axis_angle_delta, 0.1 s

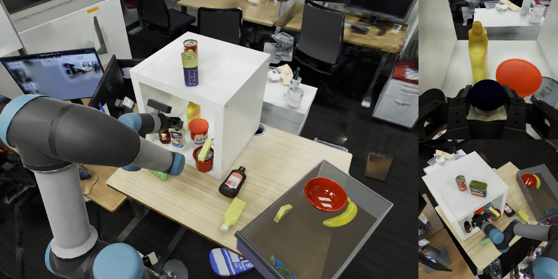R 567 182 207, 82 -6 -57, -7 -100 0, 38. Camera -135 -339 975, 62 32 -71, 46 -89 0

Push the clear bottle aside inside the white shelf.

position: 0.1 0.2 -0.2; rotation: 0.59 -0.77 0.26 0.1; gripper: 0.0
